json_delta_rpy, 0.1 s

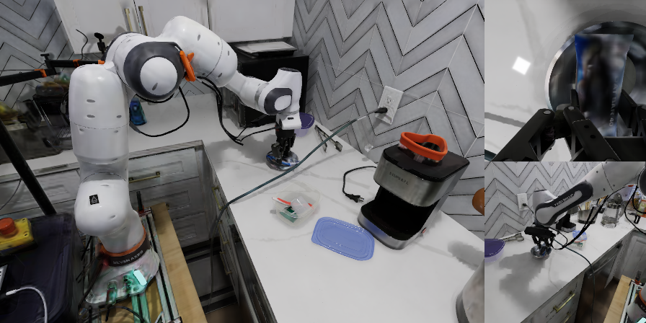R 607 80 36, 0 0 -100, 92 39 0, 44. Camera 116 -560 583, 36 74 -58, 89 -45 -2

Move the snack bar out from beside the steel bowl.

{"arm": {"position": {"x": -5.2, "y": -0.5, "z": 12.6}, "rotation": {"roll": 0.0, "pitch": 0.0, "yaw": 1.9}, "grip": 0.04}}
